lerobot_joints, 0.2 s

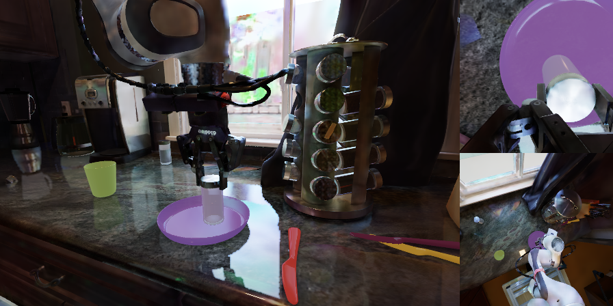R joints -39 -7 15 -157 5 152 -27, 358 -167 88, 0 0 -100, 4 100 0, 44. Camera -36 -393 252, 88 41 -23, 42 -91 -3
{"j1.pos": -39.4, "j2.pos": -6.9, "j3.pos": 14.9, "j4.pos": -157.3, "j5.pos": 4.6, "j6.pos": 152.0, "j7.pos": -27.0, "grip.pos": 53}

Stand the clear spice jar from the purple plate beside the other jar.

{"j1.pos": -38.4, "j2.pos": -13.8, "j3.pos": 15.0, "j4.pos": -155.4, "j5.pos": 6.6, "j6.pos": 143.2, "j7.pos": -27.3, "grip.pos": 5}
